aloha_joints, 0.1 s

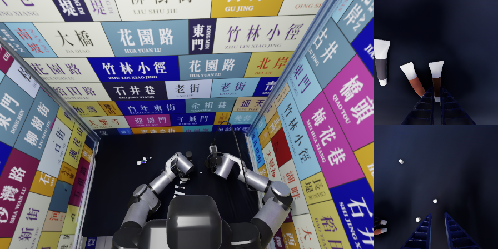R joints -52 -57 55 -106 -51 64 -36, 445 -166 107, 44 17 -88, 15 -98 -12, 22. L joints -55 7 -39 -62 36 89 -48, 386 0 15, 0 0 -100, 100 0 0, 11. Camera 45 -12 1314, 49 -1 -87, -3 -100 -1
[-0.955, 0.129, -0.688, -1.081, 0.628, 1.548, -0.832, 0.10, -0.914, -0.992, 0.955, -1.853, -0.886, 1.116, -0.629, 0.21]

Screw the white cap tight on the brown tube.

[-0.959, 0.128, -0.689, -1.071, 0.627, 1.540, -0.828, 0.09, -0.941, -1.016, 1.007, -1.845, -0.873, 1.094, -0.787, 0.22]
